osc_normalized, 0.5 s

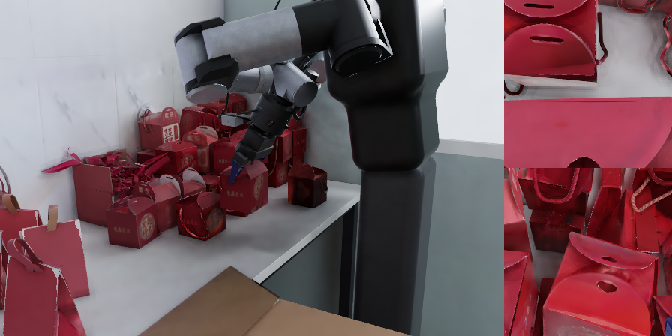R 437 -225 241, 81 0 -59, 2 -100 4, 103. L 302 106 155, 52 2 -85, 4 -100 1, 87. Camera -323 1074 483, 50 -83 -25, -85 -52 0

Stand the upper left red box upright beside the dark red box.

[-0.014, 0.110, 0.000, 0.013, 0.024, -0.119, -1.00, -0.061, 0.172, -0.319, 0.009, 0.008, -0.035, -0.58]
